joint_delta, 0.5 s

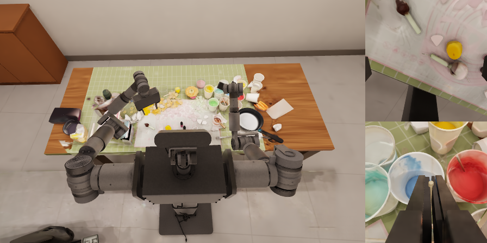R joints 139 -96 -91 -77 -26 91 27, 660 -345 168, 55 -34 -76, -53 -85 0, 1. L joints -140 -89 139 -98 -49 125 -97, 474 205 224, -5 -2 -100, 46 -89 0, 79. Camera -170 -6 1255, 48 1 -88, -2 -100 -2

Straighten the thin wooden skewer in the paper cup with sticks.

R484514468486508491526499 L500500500500500500500501
